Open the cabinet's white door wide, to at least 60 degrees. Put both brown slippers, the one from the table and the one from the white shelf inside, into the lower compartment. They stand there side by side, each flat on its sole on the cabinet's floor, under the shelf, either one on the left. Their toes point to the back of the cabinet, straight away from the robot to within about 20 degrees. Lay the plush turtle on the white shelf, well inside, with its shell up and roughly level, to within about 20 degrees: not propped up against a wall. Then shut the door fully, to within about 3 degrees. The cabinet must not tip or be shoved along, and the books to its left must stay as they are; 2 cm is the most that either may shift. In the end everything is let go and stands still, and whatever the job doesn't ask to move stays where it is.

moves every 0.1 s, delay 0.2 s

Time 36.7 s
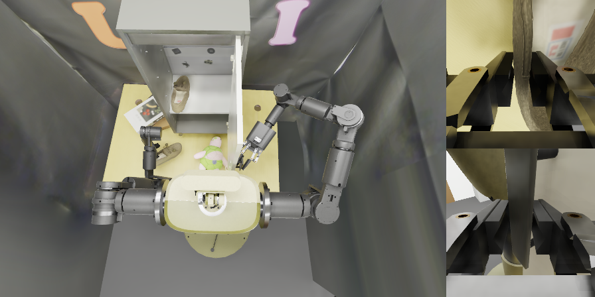C572 R521725305445527421418500557021e613666333 L390837347489599490565500424014e409778292

hold
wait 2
L504499501e500500501
L514494504501499498490e500499503
L528488508501498497490e501498507
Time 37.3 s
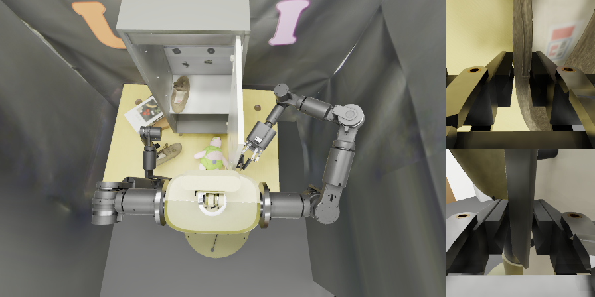C572 R521725305445527421418500557021e614667334 L390837347489599490565500424014e410778292

L539483509501497496490e503496510
L545479507502497495490e504496511
L549475504501497495490e504495513
L548474499500496496490e505494515
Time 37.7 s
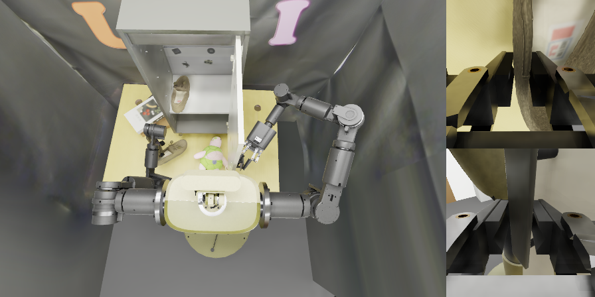C572 R521725305445527421418500557021e614667334 L403831350494599492569498427014e410777296

L545473496500497498490e505494514
L539475492e505494513
L532478490499500500490e505494512
L524482490e505494510
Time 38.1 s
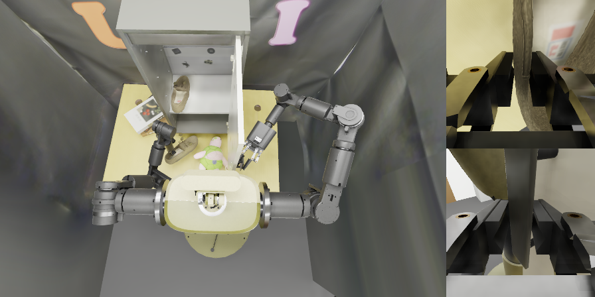C572 R521725305445527421418500557021e614667334 L423820349499600492573495432014e412775301

L516485492500500501490e504496508
L509492495e502497505
L503497498e501499502
hold
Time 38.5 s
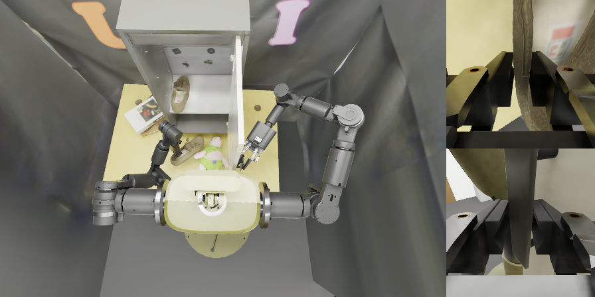C572 R521725305445527421418500557021e614667334 L432813345498600491574495432014e414773305

hold
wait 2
L502500502e501499502
L507499507501498500490e501497505
L513497513502497500490e501495510
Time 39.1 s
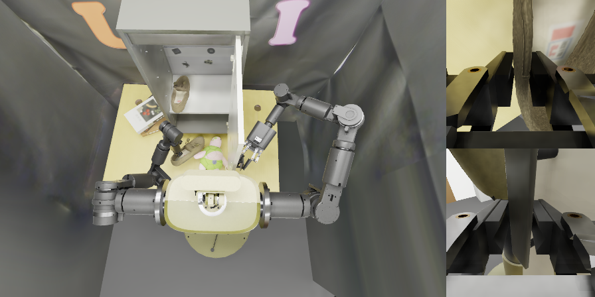C572 R521725305445527421418500557021e614667334 L433813344498600491573495432014e414772305

L519495518503497499490e501492514
L524494521504495499490e501489517
L530493524504494499490e501486520
L532493525504493499490e502484523
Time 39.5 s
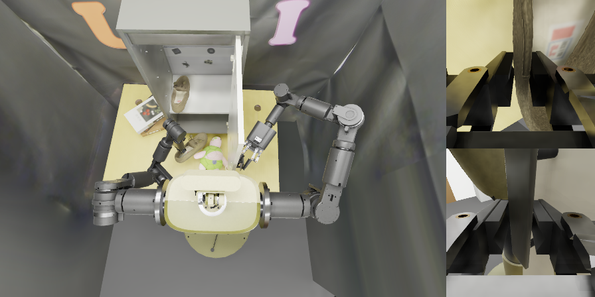C572 R521725305445527421418500557021e614667334 L439811350499600494577497436014e415770310

L533492524504491499490e502482524
L534492523503490499490e502479524
L533493521503489499490e503477525
L532493519503487499490e502476524
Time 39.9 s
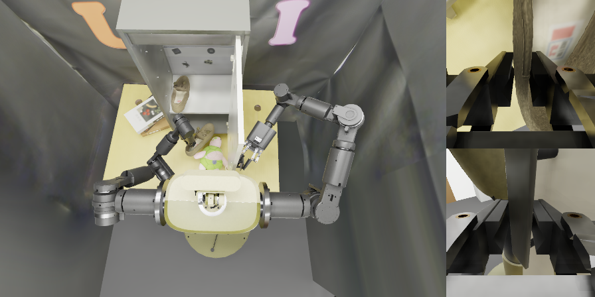C572 R521725305445527421418500557021e614667334 L455808362501600500586499449014e415762320

L529494518502486500490e503474524
L525495516501486500490e503474522
L522496514501485500490e503474519
L518497513501484500490e502475517
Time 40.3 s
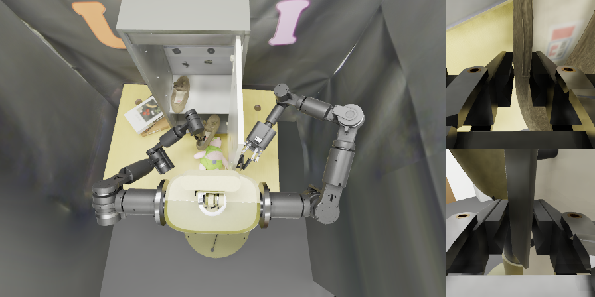C572 R521725305445527421418500557021e614667334 L467806368501600503594500467014e416753329

L514497512500485500490e502477515
L510497511500486500490e502479512
L508498509501487500490e501482510
L506498508501489500490e501485508
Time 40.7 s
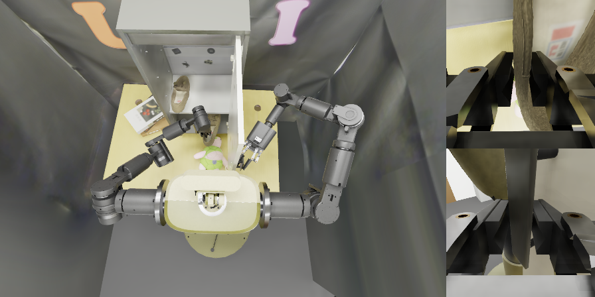C572 R521725305445527421418500557021e614667334 L474805373500600504600500490014e418742336

L503499507500492500490e501489506
L502499505500496500490e501493503
L501499502e500497501
hold
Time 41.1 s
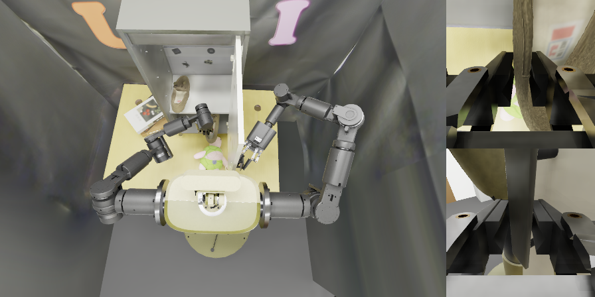C572 R521725305445527421418500557021e614667334 L476804376500600505600500505014e418737339

hold
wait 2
L500506502
L500511504499500500490
L500509503
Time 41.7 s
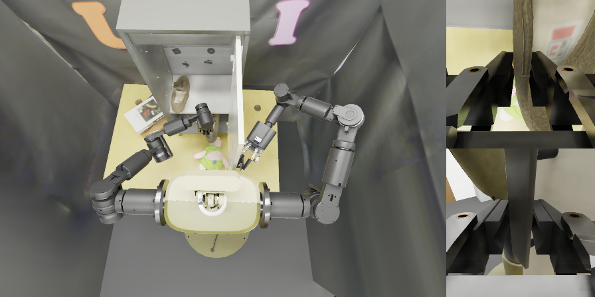C572 R521725305445527421418500557021e614667334 L477804377500600505600500506014e418736339

L501509503498500500490
L500512504
L499510504499499500490e504503497
L500504501499500500523
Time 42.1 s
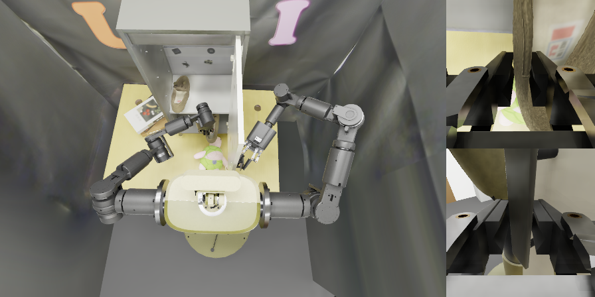C572 R521725305445527421418500557021e614667334 L476809378499600503600501505014e419736339

L501500500499500500523
L500500500500500500520
L500500500500500500506
hold
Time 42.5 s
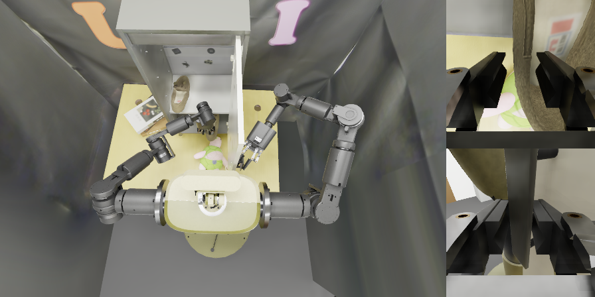C572 R521725305445527421418500557021e614667334 L477810379499600502600500506032e421736339

hold
hold
L500494500
L500488499
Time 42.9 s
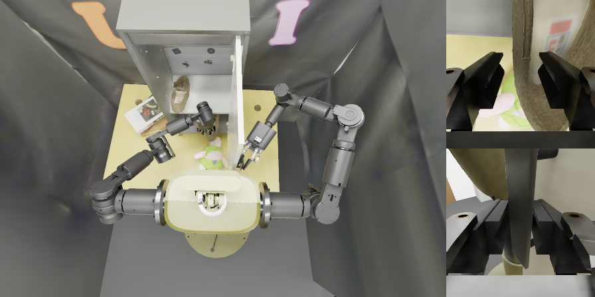C572 R521725305445527421418500557021e614667334 L477810379499600502600501506034e421736339

L500486499
L500488499
L500488499
L500487499
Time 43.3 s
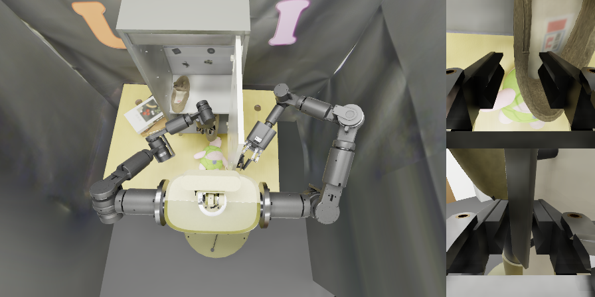C572 R521725305445527421418500557021e614667334 L477806379499600502600500506034e421735339

L500486499
L500488499
L502491495502500500500
L504493491504501500500
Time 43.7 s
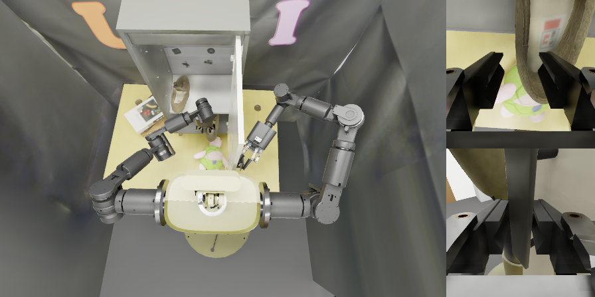C572 R521725305445527421418500557021e614667334 L477801378499600502600500506034e421733340

L505493489504502500500
L502495492
L503498491503500500507
L505500489504501500507
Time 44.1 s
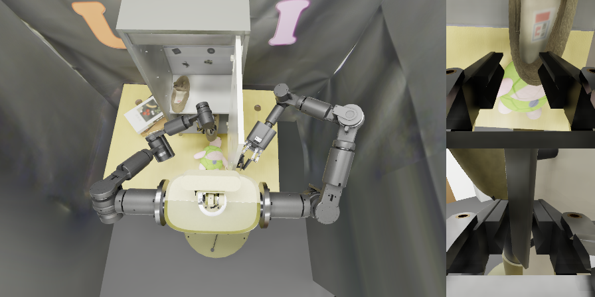C572 R521725305445527421418500557021e614667334 L479796375500600506600499504034e420735339

L505501488504502500505
L503501489504501501500
L504501488504501501500
L505500488504501500500
